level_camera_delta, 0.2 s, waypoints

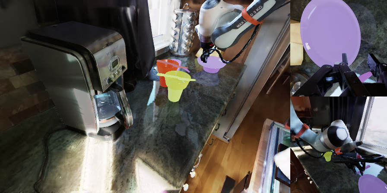R 375 331 822, 33 84 42, -46 53 -71, 40. Camera 450, 0 61 80, 100 -1 0

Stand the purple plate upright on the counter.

R501495481505496503501
